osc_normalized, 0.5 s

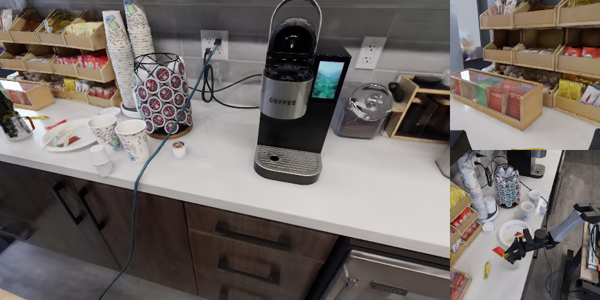R 527 393 125, 79 61 6, 61 -79 1, 32. Camera 70 -580 453, 77 24 -59, 30 -95 0

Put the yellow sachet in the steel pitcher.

[-0.006, -0.004, 0.000, 0.003, 0.003, 0.000, 0.31]
